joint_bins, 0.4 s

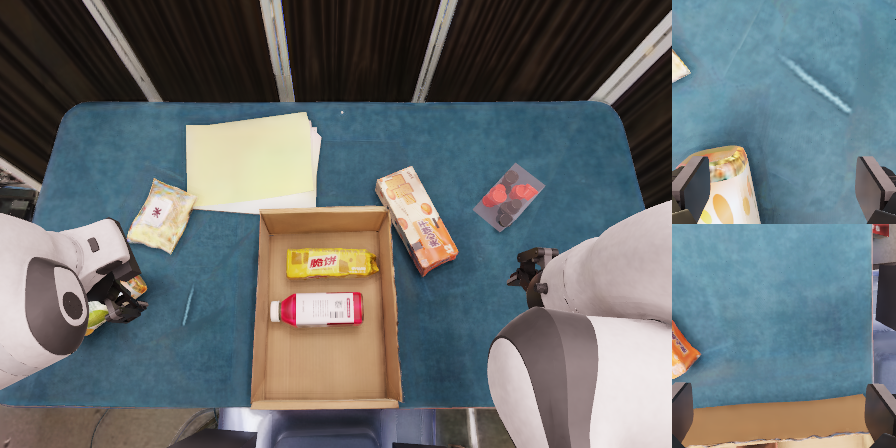R joints 0 -40 0 -153 0 112 45, 330 -253 311, -2 -1 -100, -100 0 2, 85. L joints 28 -18 -11 -161 -15 145 41, 355 353 159, 5 -8 -100, -82 -57 0, 71. Camera 248 -4 876, 33 1 -94, 7 -100 1

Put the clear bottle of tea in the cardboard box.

128 128 128 128 128 128 128 255 147 143 132 141 152 128 114 212
